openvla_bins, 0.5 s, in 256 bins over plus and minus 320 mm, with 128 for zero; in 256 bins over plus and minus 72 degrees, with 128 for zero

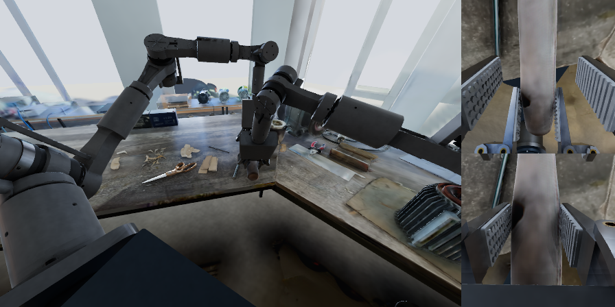R 80 43 581, 4 42 91, 100 3 -6, 39. L 85 -4 613, -2 92 39, 100 4 -6, 61. Base. Head 29 36. Camera 460, 0 -82 -58

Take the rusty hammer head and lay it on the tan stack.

128 128 128 128 128 128 0 128 132 130 128 128 128 195 128 128 128 128 128
